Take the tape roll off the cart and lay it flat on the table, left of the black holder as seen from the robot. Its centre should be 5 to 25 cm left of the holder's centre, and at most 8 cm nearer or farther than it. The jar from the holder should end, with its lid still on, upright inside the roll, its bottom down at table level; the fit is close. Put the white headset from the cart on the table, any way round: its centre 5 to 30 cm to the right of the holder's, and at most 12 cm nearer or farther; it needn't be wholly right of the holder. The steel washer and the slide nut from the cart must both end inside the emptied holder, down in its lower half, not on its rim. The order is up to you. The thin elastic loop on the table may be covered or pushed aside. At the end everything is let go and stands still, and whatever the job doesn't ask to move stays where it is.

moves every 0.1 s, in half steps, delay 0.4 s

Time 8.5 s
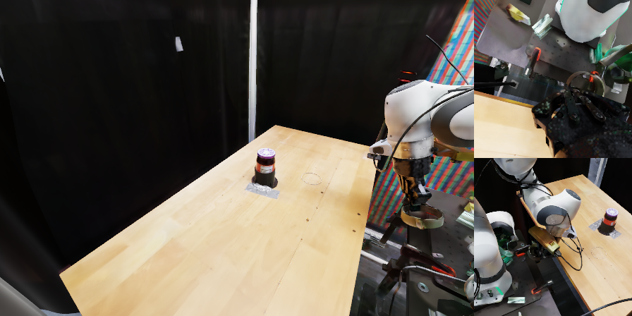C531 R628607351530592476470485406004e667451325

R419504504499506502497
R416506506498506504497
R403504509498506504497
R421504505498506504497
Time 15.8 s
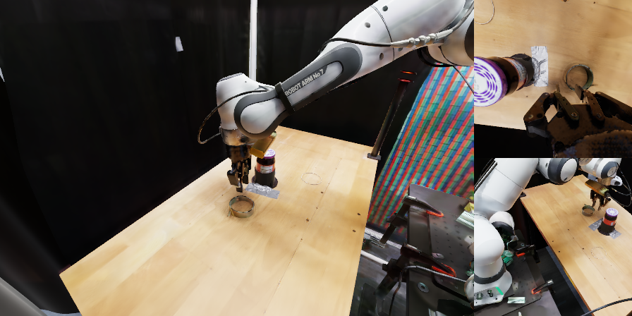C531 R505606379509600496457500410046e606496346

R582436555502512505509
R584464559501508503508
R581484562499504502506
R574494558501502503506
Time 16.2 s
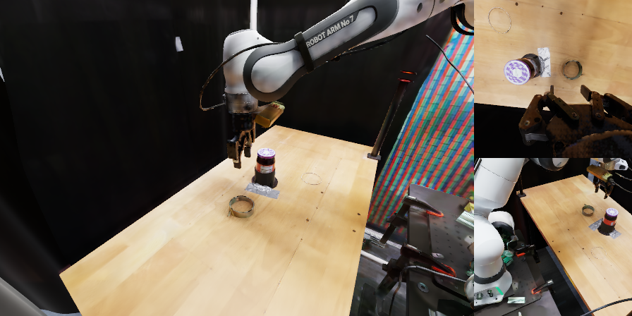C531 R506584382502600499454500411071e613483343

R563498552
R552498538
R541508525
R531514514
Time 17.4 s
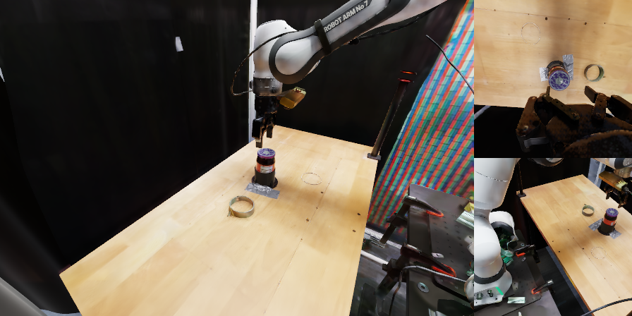C531 R525581402502600500450501414086e623475348

R509508500
R505506498
R504504497
R504504497
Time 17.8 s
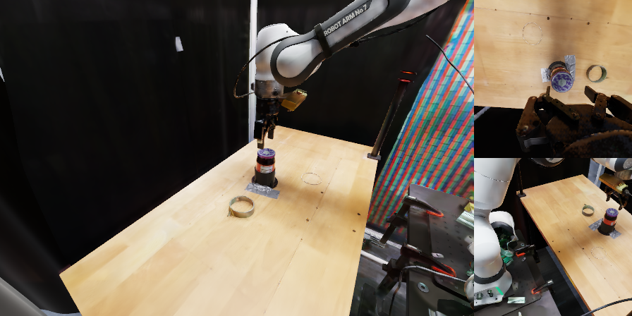C531 R526582404502600500450501414086e624475348

R504504497
R506502496
R506498496
R505494494
R503492495
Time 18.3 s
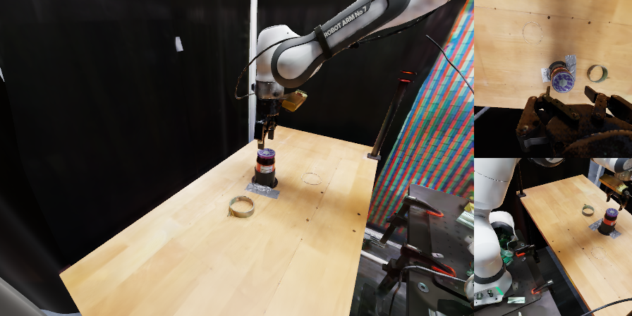C531 R527583404501600500450501414086e624475348

R501494494
R500498496
hold
hold
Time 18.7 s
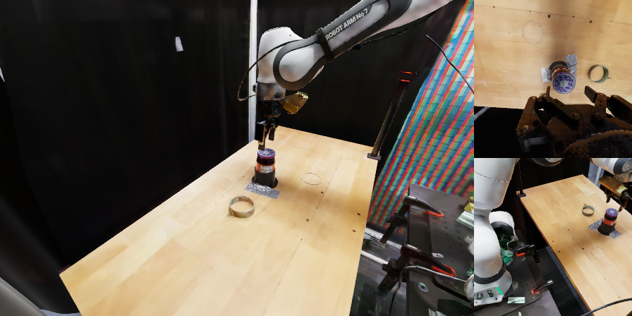C531 R527584404500600500450501414086e624474348

hold
hold
hold
hold
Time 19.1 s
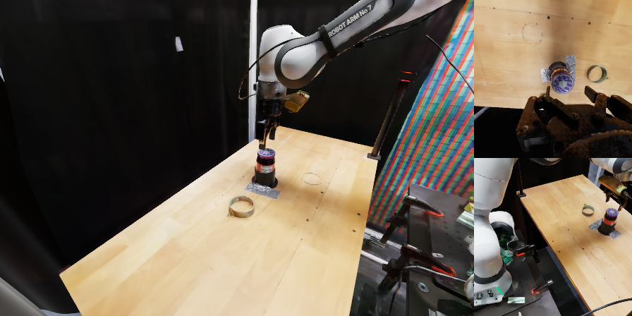C531 R528583403500600500450500413086e625474348

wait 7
R498522508
R496540512
R498542513
R497546510
R497542505
R498536504
R498530504
R498524504
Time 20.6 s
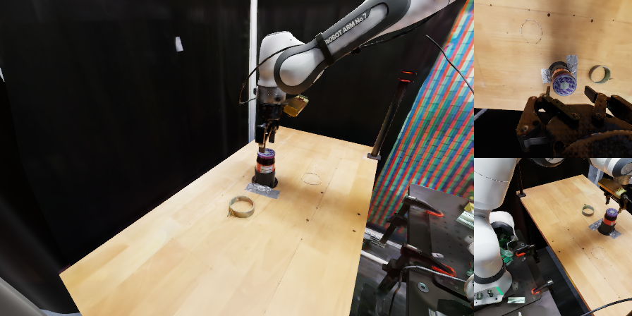C531 R528587404500600500450500414086e624475349

R499520502
R499520502
R501520503
R501520503
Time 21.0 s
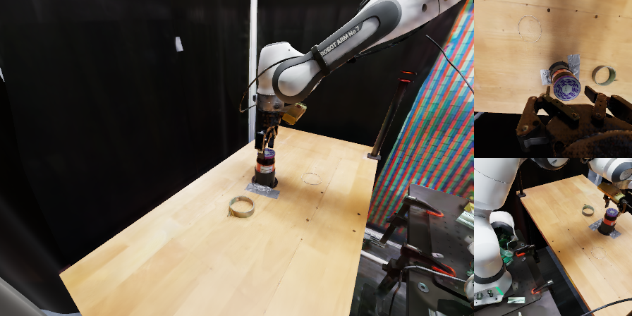C531 R527593405500600500449500414086e622477350

R501514503
R502510501
R502504501500498500460
R502502501500498500460
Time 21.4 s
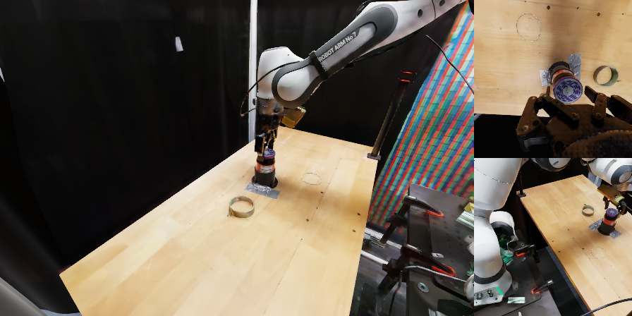C531 R527596405500600500449500414086e621478351

R502502501500498500460
R502502501500498500460
R502502501500498500460
R502502501500498500460
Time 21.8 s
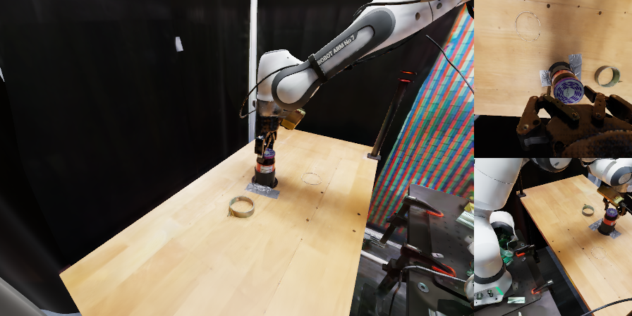C531 R527597405500600500449500414078e621479351

R502502501500498500460
hold
hold
hold
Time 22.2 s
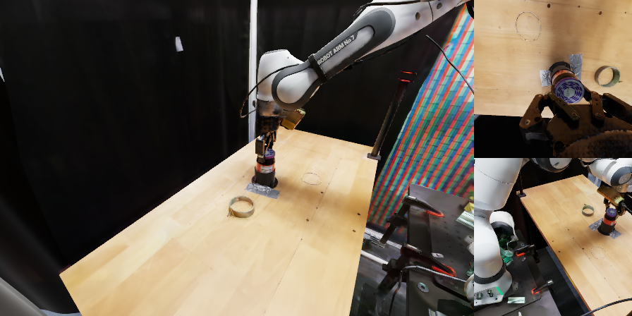C531 R527597405500600500450500414067e621479351

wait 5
R500468500
R500434500
R500402500
R500368500
R501346498
R503340499
R491354478502500496490
R480374456505500496490
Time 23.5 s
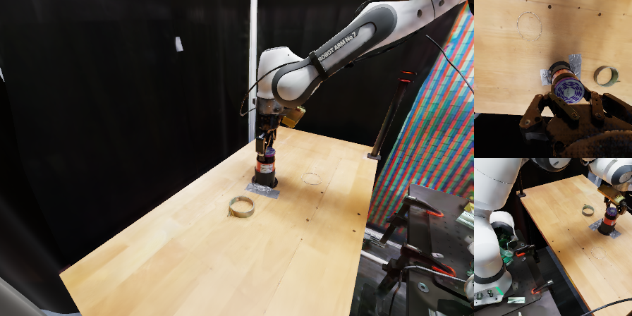C531 R527593405500600500450500413067e622478350

R467412433508502493490
R457444422512504490490
R453466417514504489490
R467474445514506491490
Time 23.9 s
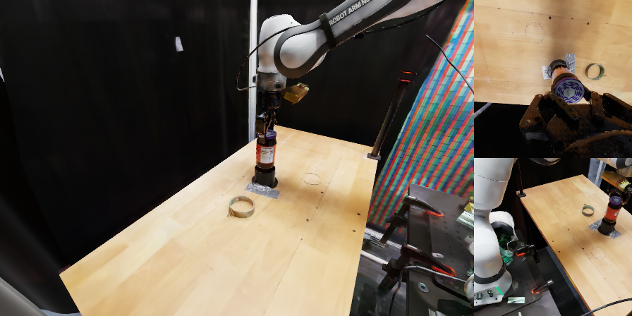C531 R526576404499600500451500413067e626473347

R466476451514506491490
R463478454515508492490
R454478445516508490490
R460476459514506491490
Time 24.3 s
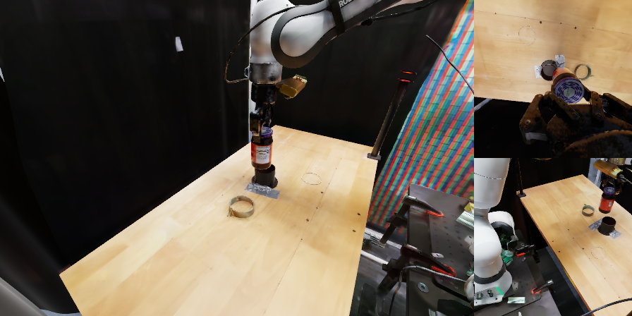C531 R520570392501600502453503412067e625471343

R457478453515506492490
R455480452515506492490
R450482445518508491490
R447500441518508491490
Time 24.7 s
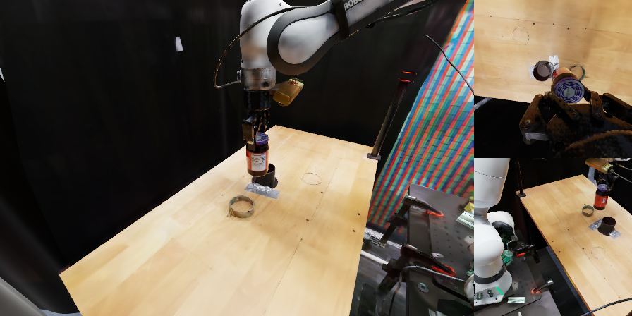C531 R515571382504600506453507412067e623472340

R448516444517506493490
R453526456517506493490
R466516478514506494490
R477514497513508497490
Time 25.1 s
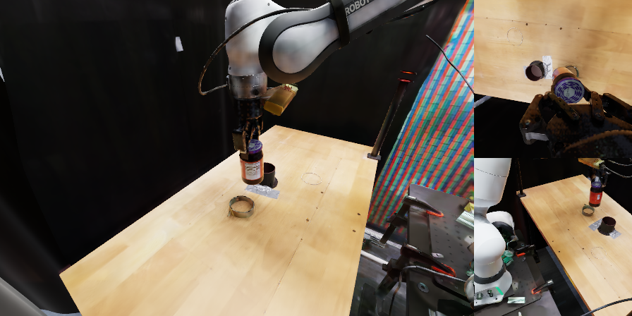C531 R510573373507599510453512412067e618475337

R484510510510508498490
R487508516509508500490
R485506517511506501490
R485502517511506501490
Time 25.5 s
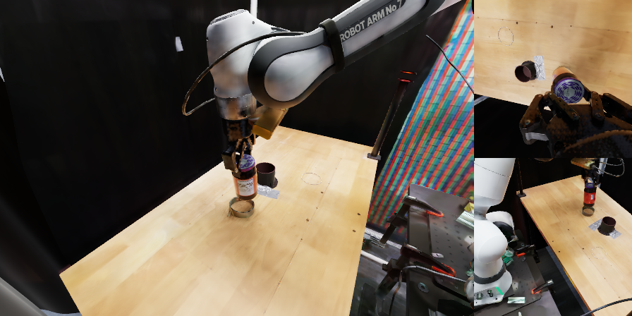C531 R505581363510599514454517413067e613481334

R485498517510506503490
R486494515510506503490
R486490515510506503490
R487490516510506503490
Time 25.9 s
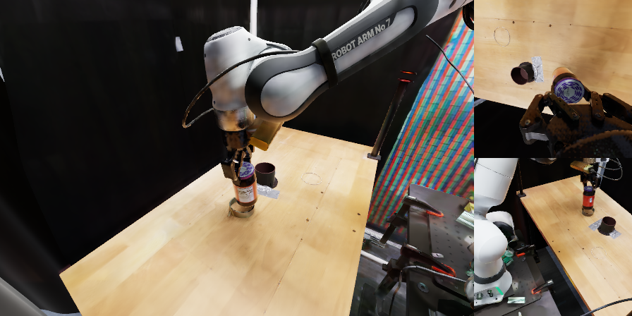C531 R505586363511598514454517413067e611483334

R489490517511506501490
R489486517511504501490
R489482517511504501490
R490482515511506501490
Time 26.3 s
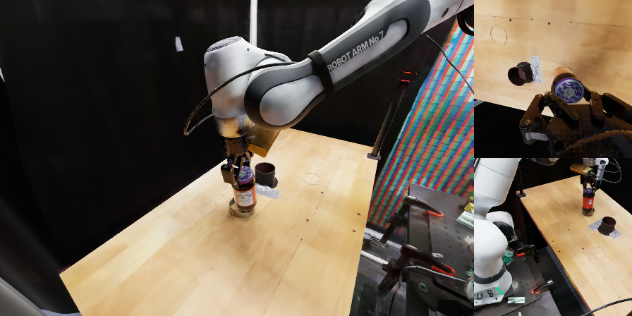C531 R504590363511598514453517413067e610485334

R490482515510506503490
R490482515510506503490
R490482515510504503490
R492482512508504502490
R492482507506502501490
R495486502
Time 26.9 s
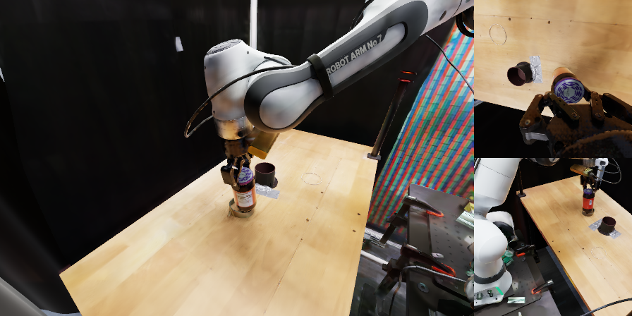C531 R504590363511598514453518413067e609485335

R498490499
R503496499
R506498501
R506500501
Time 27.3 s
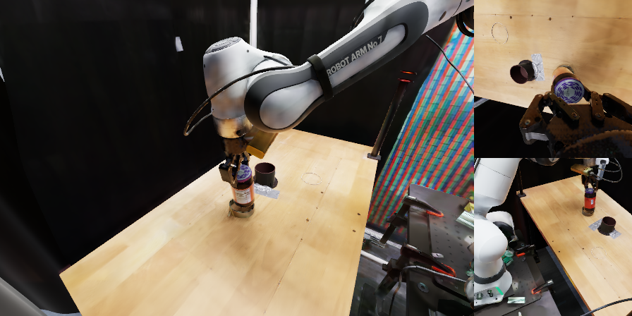C531 R503589365510598518451520415067e609485334

R506500501
hold
hold
hold
